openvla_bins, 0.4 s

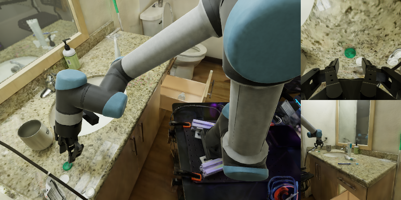R -289 187 577, -27 85 45, 78 47 -42, 46. Camera 618, 0 -67 -74

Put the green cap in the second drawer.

123 143 134 128 128 128 139
